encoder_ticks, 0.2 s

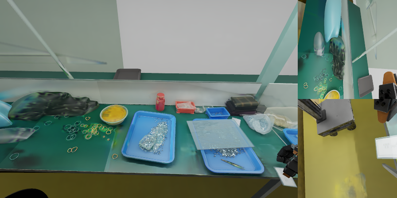R joints 45 -62 86 98 -72 -39 -52, 443 -676 865, -23 32 -92, -52 76 39, 94, tips -94 -63 157, -136 -162 149, -112 -183 145, -38 -90 41, -19 -109 34. L joints -151 18 -70 94 -36 -26 135, 792 655 1558, 58 5 -81, 63 60 49, 49, tips -95 74 149, -102 123 152, -77 141 150, -38 91 41, -19 109 34. Torso joints 579. Base. Camera 93 2 1549, 81 0 -59, 0 -100 0
2559,1345,3023,3160,1234,1600,1452,94,-94,-63,157,-136,-162,149,-112,-183,145,-38,-90,41,-19,-109,34,332,2252,1252,3115,1636,1751,3578,49,-95,74,149,-102,123,152,-77,141,150,-38,91,41,-19,109,34,579,0,0,2048

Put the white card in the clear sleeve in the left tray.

2554,1326,3014,3190,1311,1534,1419,74,-94,-68,154,-122,-147,153,-99,-167,150,-38,-91,42,-19,-109,34,332,2252,1252,3115,1636,1751,3578,48,-96,73,150,-101,123,152,-77,140,150,-37,91,42,-19,109,34,579,0,0,2048
